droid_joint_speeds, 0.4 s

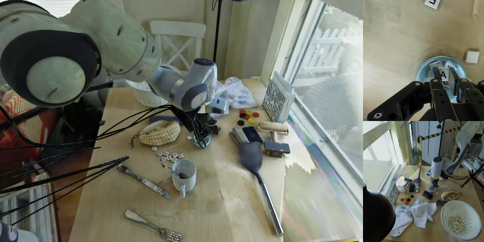R joints 4 46 6 -94 -8 139 15, 672 119 49, 0 0 -100, -1 100 0, 17. Camera 322 -356 694, 36 64 -68, 86 -51 -2

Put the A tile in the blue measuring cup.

[0.01, 0.00, -0.01, 0.00, 0.01, 0.00, 0.00, 1.00]
